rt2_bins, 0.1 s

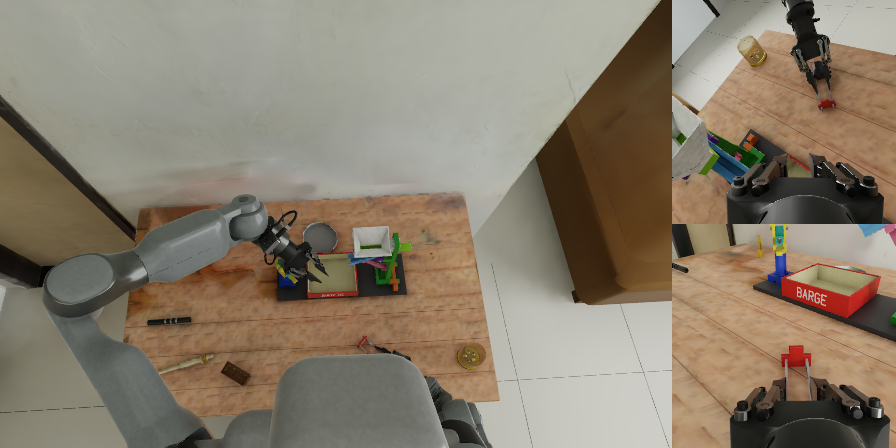R 258 -136 17, 62 59 -52, 69 -72 0, 29. L 424 0 196, -25 -60 -76, -58 72 -38, 25. Camera 48 -18 1272, 44 -2 -90, -4 -100 0

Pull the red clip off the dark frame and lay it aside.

0 128 128 128 128 128 128 255 125 125 126 128 131 128 186
